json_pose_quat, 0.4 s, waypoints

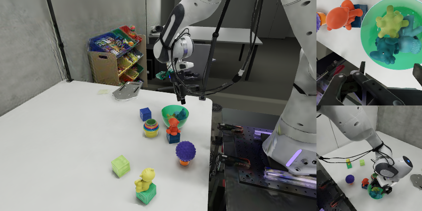R 413 -256 141, -26 27 -93, 36 -86 -35, 82. Camera 326 550 640, 21 -81 -54, -97 -26 0
{"arm": {"position": [0.413, -0.256, 0.141], "rotation": [0.161, -0.960, -0.207, 0.103], "gripper": 0.082}}

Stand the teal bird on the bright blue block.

{"arm": {"position": [0.395, -0.235, 0.089], "rotation": [0.159, -0.958, -0.221, 0.087], "gripper": 0.083}}
